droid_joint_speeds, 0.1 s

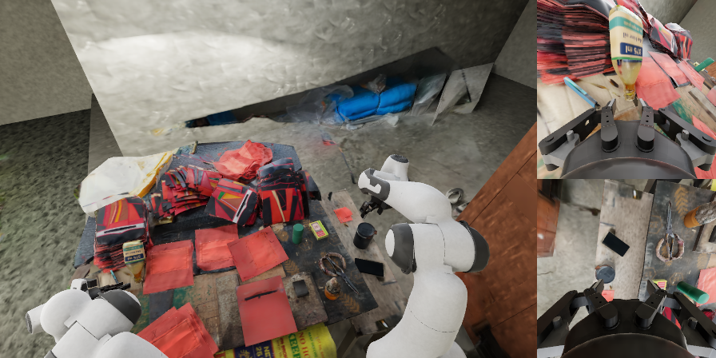R joints -11 18 -13 -107 10 122 100, 572 -500 210, -1 9 -100, -12 99 9, 85. L joints 47 48 0 -92 -61 114 60, 571 636 50, 54 -60 -59, -45 -80 40, 43. Camera -100 149 1194, 71 -17 -69, -23 -97 0

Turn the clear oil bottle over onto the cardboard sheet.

[0.00, 0.00, 0.00, 0.00, 0.00, 0.00, 0.00, 0.00, -0.01, 0.00, 0.01, 0.00, -0.02, -0.01, 0.01, 0.49]
